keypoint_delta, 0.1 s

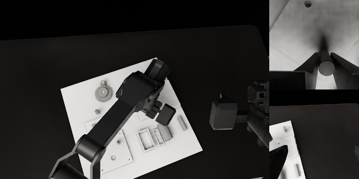R 245 488 204, -3 63 78, 100 1 3, 86. L 39 736 269, 12 98 17, 84 -1 -54, 13. Camera 779, 0 91 42, 100 0 0

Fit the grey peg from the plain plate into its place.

R500500500501499500501500500 L499477498495500504505500498
